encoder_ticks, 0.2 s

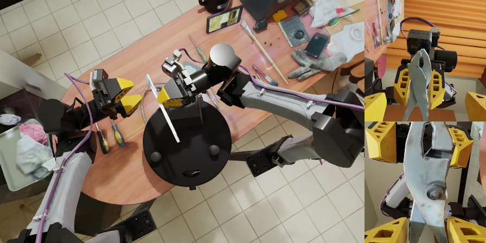R joints 24 95 54 40 -68 89, 306 -8 270, -3 100 -1, -1 -1 -100, 33. L joints -15 100 61 40 74 -97, 360 52 276, 3 -100 0, 13 0 99, 72. Camera 148 10 775, 16 -8 -98, -44 -90 0
2318,3124,2658,2498,1275,3062,33,1881,3187,2737,2498,2885,940,72

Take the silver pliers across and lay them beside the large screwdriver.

2317,3122,2662,2494,1277,3064,0,1881,3187,2737,2498,2885,940,73
